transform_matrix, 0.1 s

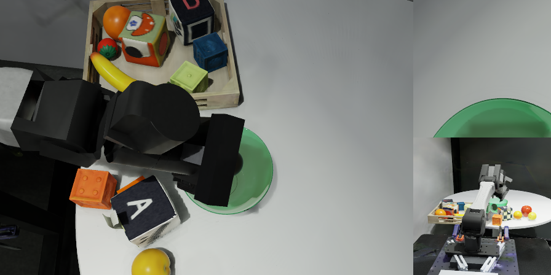R 683 -67 95, 81 0 -59, -27 -89 -37, 56. Camera 645 -240 543, 2 43 -90, 100 -7 -1
matrix: 0.527 -0.271 0.805 0.683 -0.461 -0.887 0.003 -0.067 0.714 -0.373 -0.593 0.095; gripper: 0.056

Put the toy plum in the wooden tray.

matrix: 0.549 -0.252 0.797 0.689 -0.459 -0.888 0.036 -0.063 0.698 -0.385 -0.603 0.079; gripper: 0.057
